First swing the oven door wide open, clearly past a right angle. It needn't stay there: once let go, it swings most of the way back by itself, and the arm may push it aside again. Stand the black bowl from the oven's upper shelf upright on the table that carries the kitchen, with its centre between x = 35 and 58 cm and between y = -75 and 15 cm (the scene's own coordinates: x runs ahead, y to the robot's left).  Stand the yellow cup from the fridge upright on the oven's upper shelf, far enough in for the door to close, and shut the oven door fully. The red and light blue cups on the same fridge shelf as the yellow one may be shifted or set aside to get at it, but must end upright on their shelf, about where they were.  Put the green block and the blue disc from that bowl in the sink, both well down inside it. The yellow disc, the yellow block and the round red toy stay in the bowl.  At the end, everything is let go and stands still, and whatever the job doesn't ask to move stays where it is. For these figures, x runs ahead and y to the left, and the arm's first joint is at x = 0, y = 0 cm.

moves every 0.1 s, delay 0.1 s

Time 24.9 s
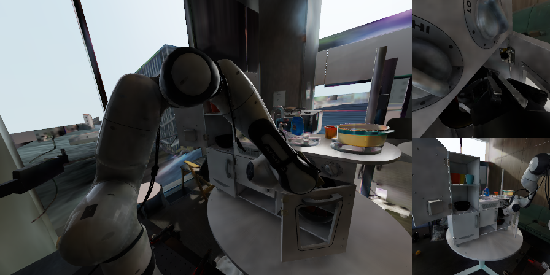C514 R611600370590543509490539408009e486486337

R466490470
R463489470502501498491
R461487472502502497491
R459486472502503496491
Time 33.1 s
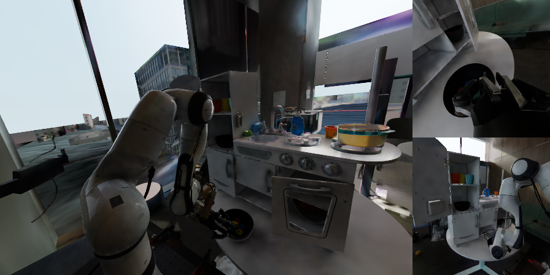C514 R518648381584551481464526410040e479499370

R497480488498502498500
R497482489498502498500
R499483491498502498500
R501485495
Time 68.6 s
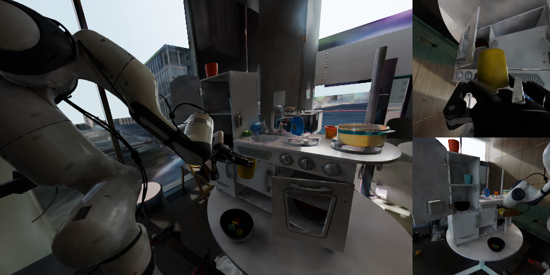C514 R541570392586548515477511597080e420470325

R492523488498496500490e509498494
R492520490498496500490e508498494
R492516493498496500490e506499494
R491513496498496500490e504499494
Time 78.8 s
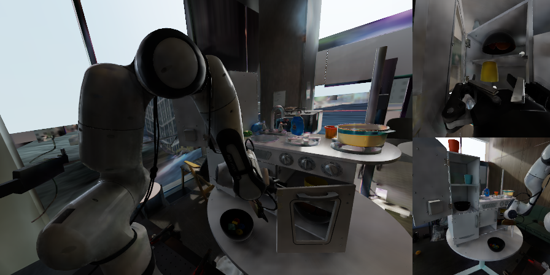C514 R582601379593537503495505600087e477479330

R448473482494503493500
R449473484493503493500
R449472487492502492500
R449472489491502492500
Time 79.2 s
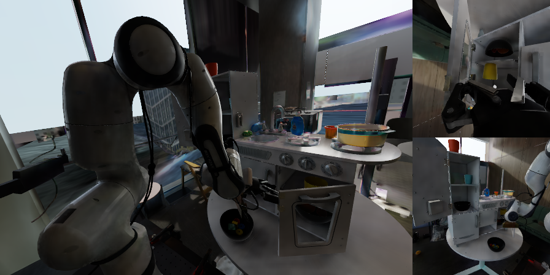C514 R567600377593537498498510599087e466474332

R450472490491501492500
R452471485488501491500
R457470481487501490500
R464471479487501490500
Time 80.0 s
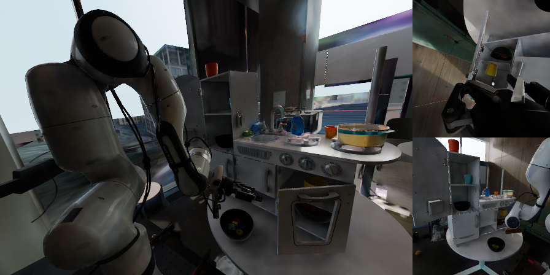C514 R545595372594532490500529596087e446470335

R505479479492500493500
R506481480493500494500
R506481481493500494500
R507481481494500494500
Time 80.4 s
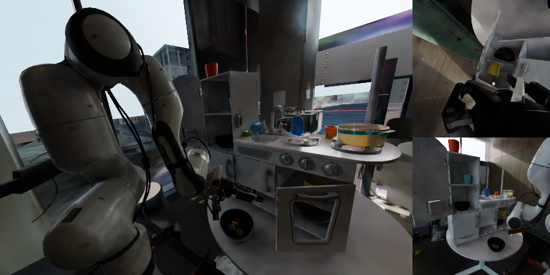C514 R545594368595530488501536593087e443469335

R507482481494500494500
R507482483495500494500
R506483487496500494500
R506483490497499494500
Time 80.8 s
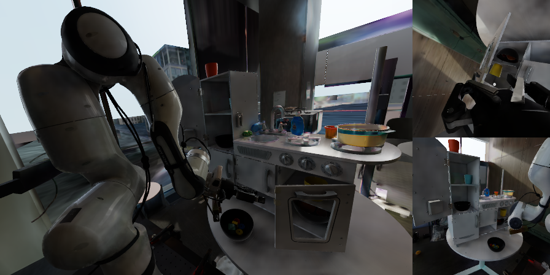C514 R546593365595529486501539592087e443469335

R505484492498499494500
R505484492498499494500
R505484493499499494500
R504486494499499495500
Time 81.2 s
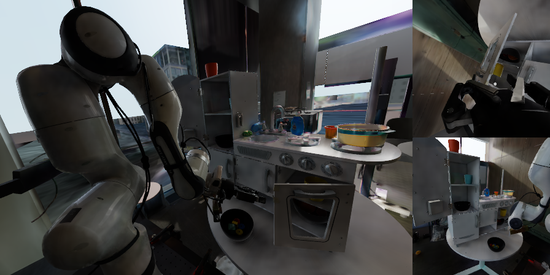C514 R546592364595527485503541591087e442469335

R503490497499499497500
R502494499
R501498500
hold
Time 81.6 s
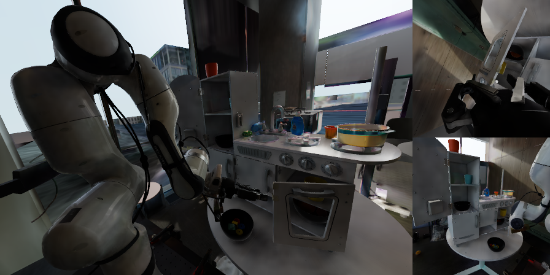C514 R547588363596523486503542591087e439469335

R500503501
R500503501
R500503502
R500503502
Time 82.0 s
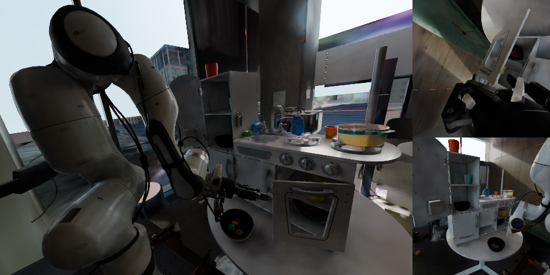C514 R547588363596523486503542591087e439469335

R500503502
R500503502
R500503502
R500503502
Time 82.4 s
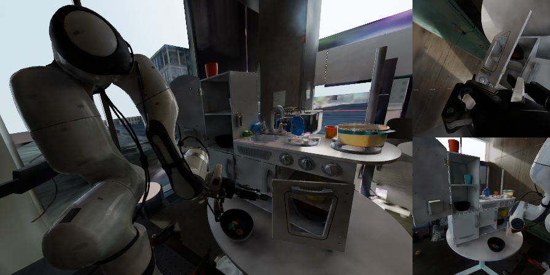C514 R547588363596523486503542591087e439469335

R500503502
R500502501
hold
hold
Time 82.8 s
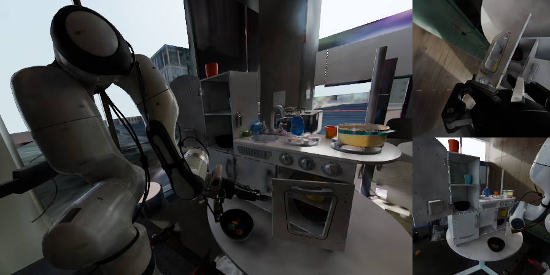C514 R547589363596524486503542591087e439469335

R501499502
hold
hold
hold
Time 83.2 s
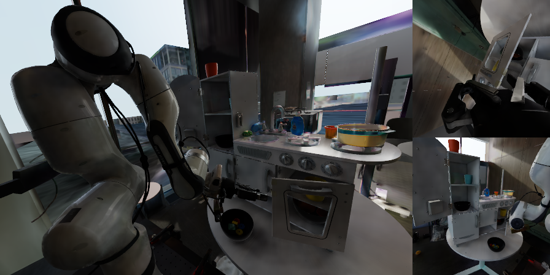C514 R547589363596524486503541591087e439469335

hold
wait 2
R513500503495497500460
R526500507491495501460
R540501510486492501460
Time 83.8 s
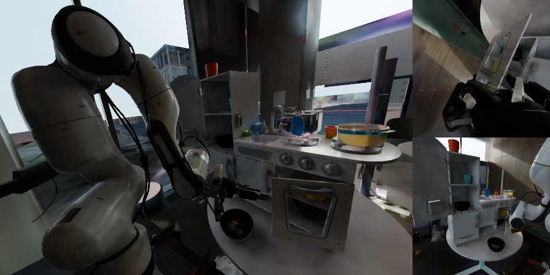C514 R549588364596524488501543590074e442469335

R548503512484492502460
R548505516482491503460
R545507520481489503460
R537507529481487503460
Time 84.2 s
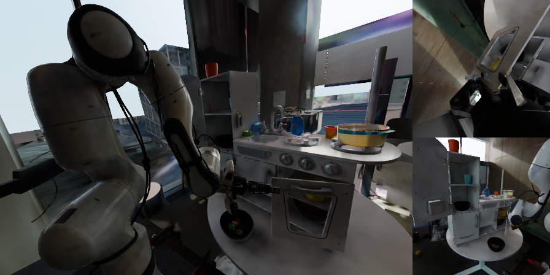C514 R561588368597523493493557582038e451470334

R530507535481485503462
R525506540481484503471
R522505542481484503480
R525504541485488503489
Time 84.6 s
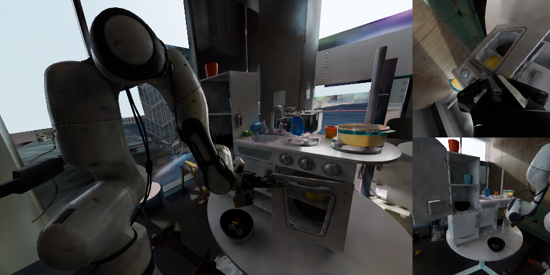C514 R569589379597525503479570568001e460472333

R529503541489491502500
R522504530494494501500
R519505526496496501500
R516507523497498501500
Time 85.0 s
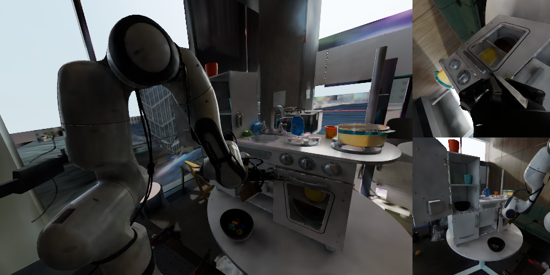C514 R576588388596527507475575561000e467474332

R511505518
R507504513
R491507504500501505500
R477509497502503510500
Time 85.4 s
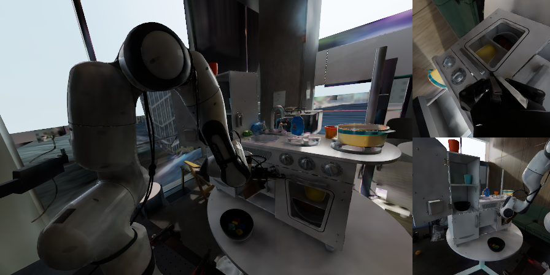C514 R579590391596528508473575561000e471476332

R463510492504505515500
R455507488505507518500
R461500487504506513500
R460503488503506513500
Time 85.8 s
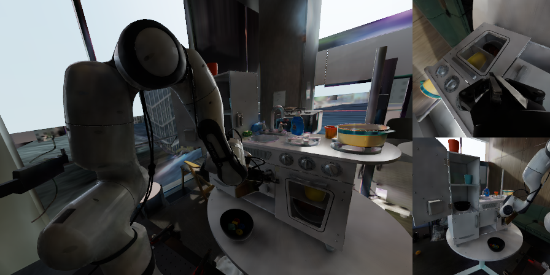C514 R570595391589545506463564567000e467474333

R457510489503506515500
R465510490502505512500
R467517495501505512500
R469523499501505514500
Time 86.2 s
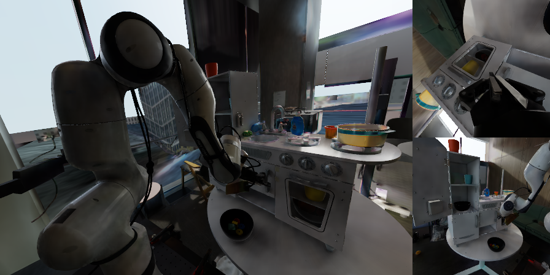C514 R561599391582557505457555571000e463473333

R472523501500504513500
R473529506500504514500
R474536511501504516500
R475539513501503516500
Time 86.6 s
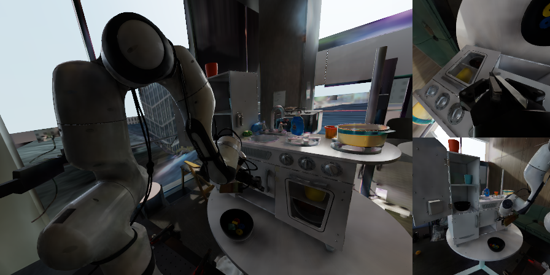C514 R553606392573568503453547575000e465474333

R476542518501503517500
R478544521501502518500
R479542522501502517500
R478544523502502517500
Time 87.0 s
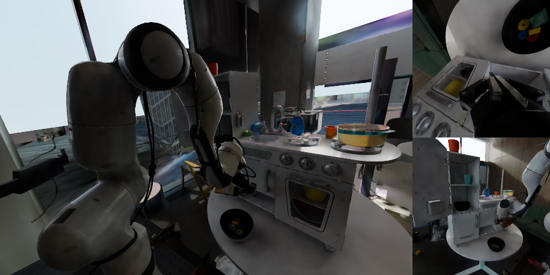C514 R547617397561579503448537577000e473477333

R477545522502502518500
R478544521501502517500
R478545521501502518500
R478544521501502518500
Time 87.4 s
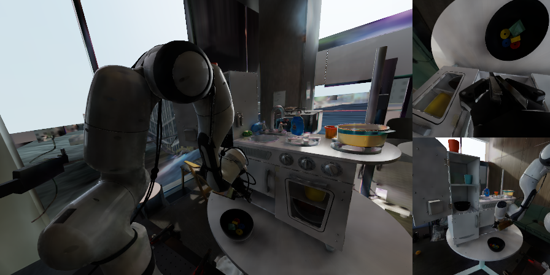C514 R541628402548588504445526580000e484483333

R478543520501502517500e534529509
R483533515501501513500e525523509
R485530512500501511500
R487525510499501509500
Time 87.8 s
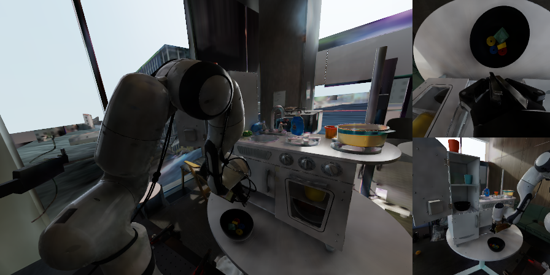C514 R536638407535594507444515582000e493490333

R487523508499501508500
R488521507499500508500
R489519505499500507500
R490517504498500506500
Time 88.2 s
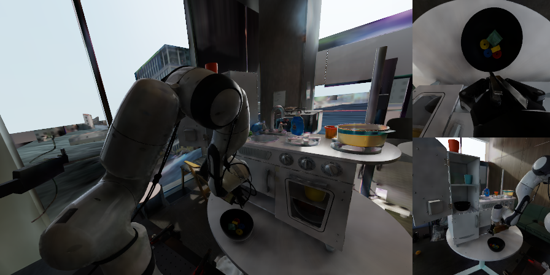C514 R534642410528596508444510582000e497495333

R491515503498500505500
R490515502498500505500
R490514502498500505500
R490513502498499504500
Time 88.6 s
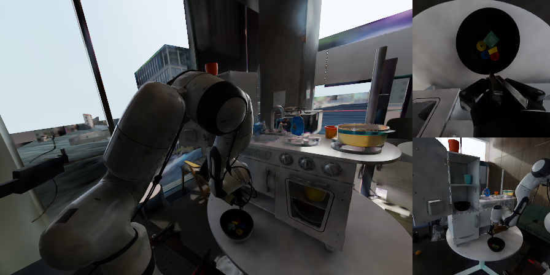C514 R533645411524597508445507583000e499497333

R492510500498499503500
R493508499498499502500
R494507498497499502500
R494506497497499502500
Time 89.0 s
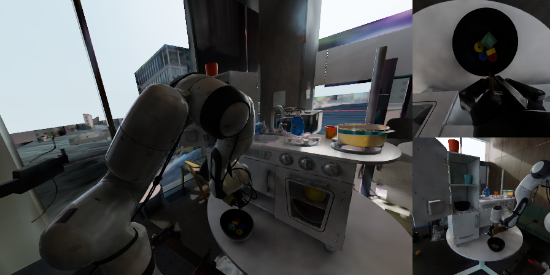C514 R532646412523597509444506583000e500499334

R494505497497499501500
R495505497
R496503498
R498502498
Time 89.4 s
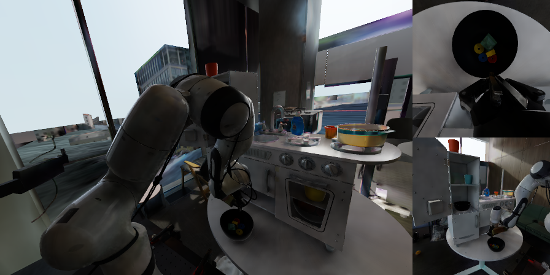C514 R531648412522597507443506582000e500499335

hold
R501499498
R501499498
R501499498
R501499498
R501498499
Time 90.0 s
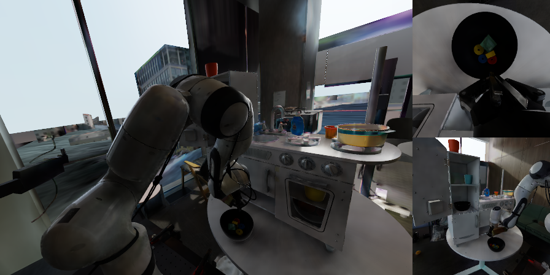C514 R531648412521597507443507582000e500499335

hold
hold
hold
hold
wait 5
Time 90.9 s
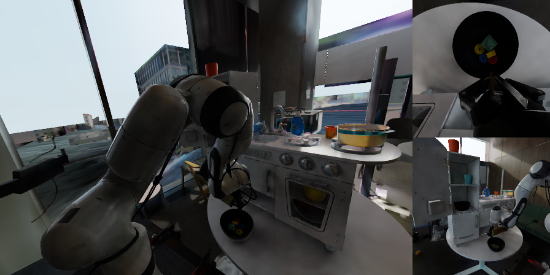C514 R531648412522597506443507582000e500499335

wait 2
R499500497501505499540
R500500494503510497540
R501500490504517495540
R501500486505520492537
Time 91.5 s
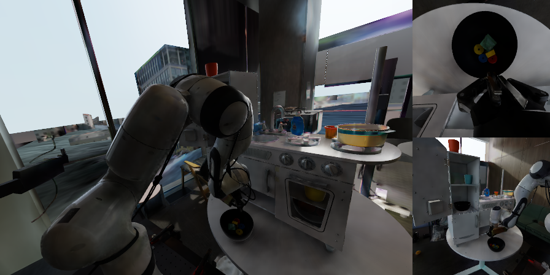C514 R531647412524597506450506586020e500498335

R502501484505523491528
R502500483506524490519
R502499484506524490511
R502498484506524490500
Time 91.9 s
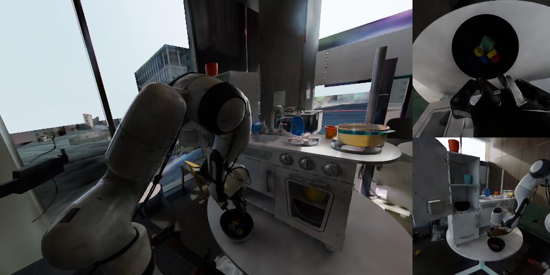C514 R532648407533594504472505596048e498497336

R502501484506524490500
R502504484506523490500
R500518489505517492500
R499529493504511494500
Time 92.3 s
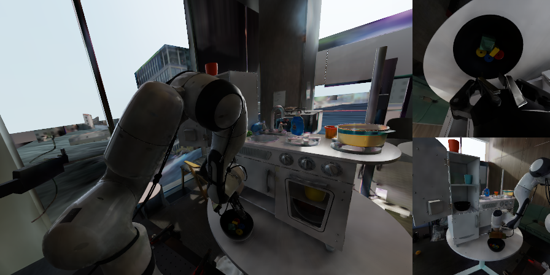C514 R534648403542591499496503600048e498497337

R498534497504506497500
R497538500503503500500
R498537503503501501500
R500535506
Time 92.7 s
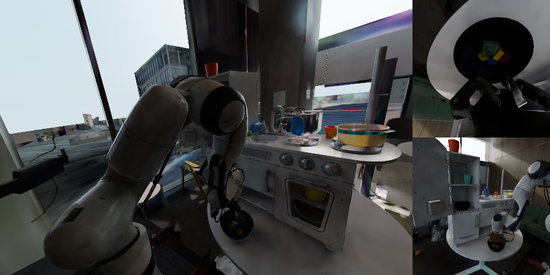C514 R533655401544590497501502600048e500500339

R500529507
R500526507
R500523507
R500522506
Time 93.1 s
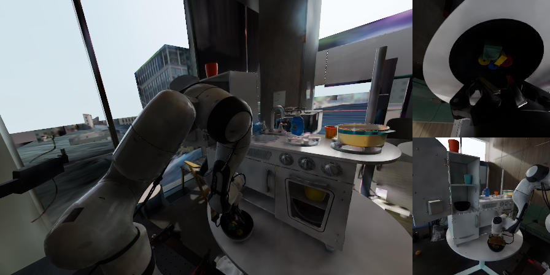C514 R533659401544590498501502600048e503504339

R499522506
R499521505
R497520505
R496519505
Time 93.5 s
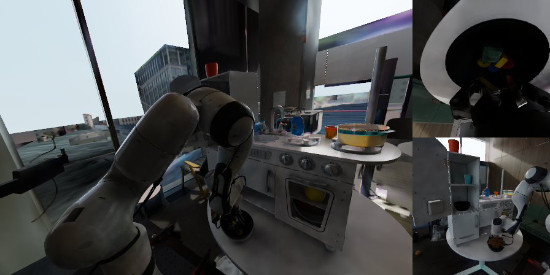C514 R533662401544590498501502600048e504506340

R496517505
R497515505
R498514504
R499513504
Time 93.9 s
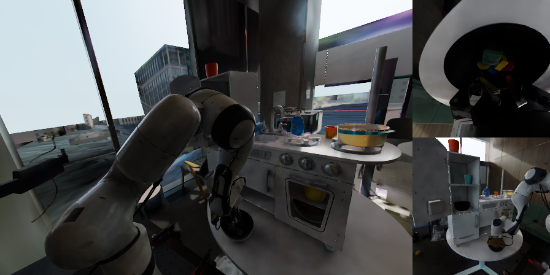C514 R533663401544590498501502600048e505508341

R498512503
R498509503
R498505503
R498502501
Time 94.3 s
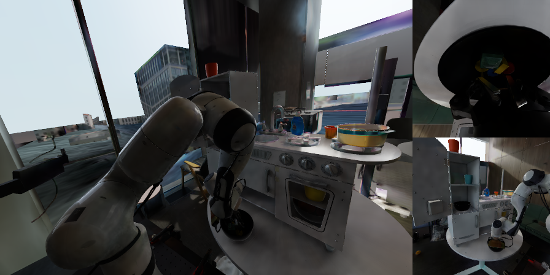C514 R532666402545590499501500600048e506510342

hold
R499497501
R500497500
R500497500
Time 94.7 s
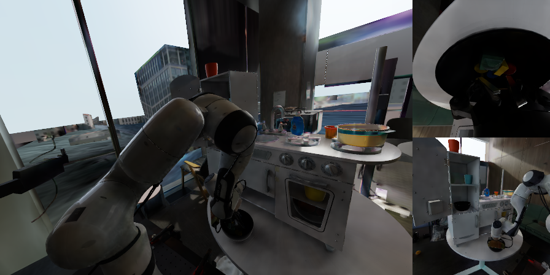C514 R532667402544590500501500600048e506510342

R500497499
R500497499
R500497499
R501497498
R501497498
R501497498
R500498498
R500498498
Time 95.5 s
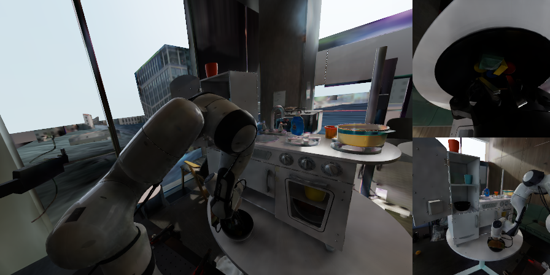C514 R532666403544590500501500600048e506510342

R499499498
R498500498
R498500498
R498500498
R499500498
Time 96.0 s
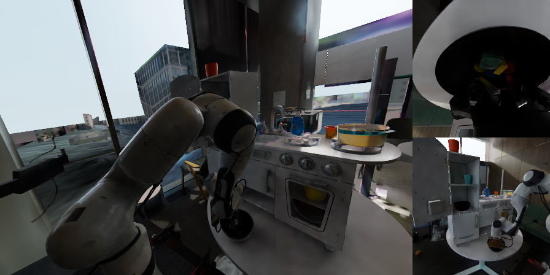C514 R532666403544590500500500600048e506510342

hold
hold
hold
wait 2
R500500500500500500460
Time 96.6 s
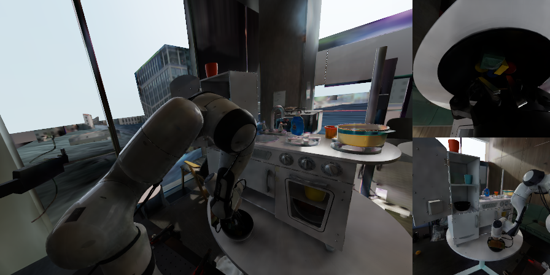C514 R532666402544590500501500600048e506510341

R500500500500500500460
R500500500500500500460
R500500500500500500464
R500500500500500500465
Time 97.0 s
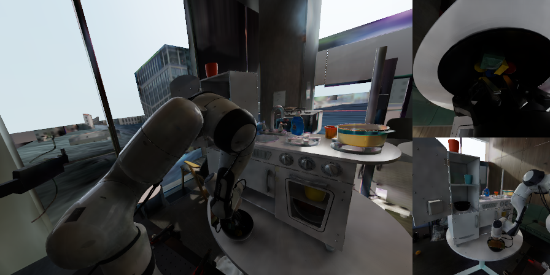C514 R532666402544590500501500600035e506510341

R500500500500500500465
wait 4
R500491501
R500482501
R500468501
R499456500
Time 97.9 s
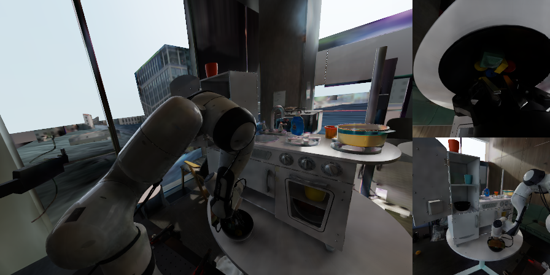C514 R533664402544590500500499600035e504507341

R498444500
R498436498
R497450497
R497467496
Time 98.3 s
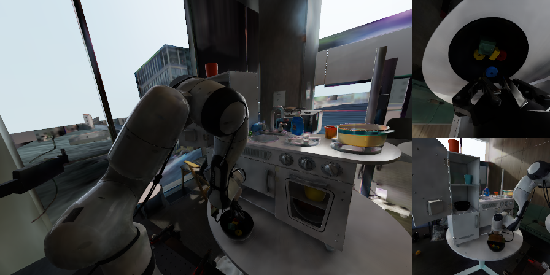C514 R533649403544590501500499600035e498498339

R496484496
R495495498
R496500501
R498500502
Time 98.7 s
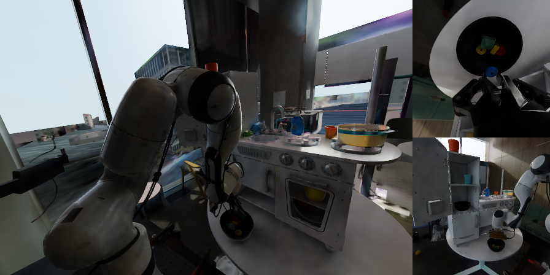C514 R532645402544590500500500600035e493492338

R500499503
R501500503
R501500502
R501500502
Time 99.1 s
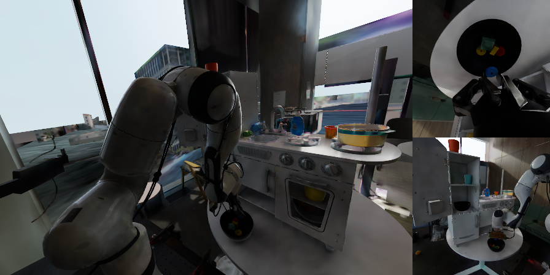C514 R532645402544590500501500600035e493492337

R501500502
R501501502
R501501501
R501501501
R501501501
R501501501
R501501501
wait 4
R500484499499500501490
R500468497498501502490
R501444495498502504490
R502425491497502503490
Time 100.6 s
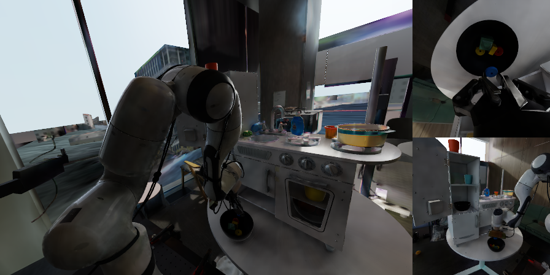C514 R532641404539592499502500600035e489489336

R500413486496501503490
R497413482495500503490
R494433479495500501490
R493442479495500501490
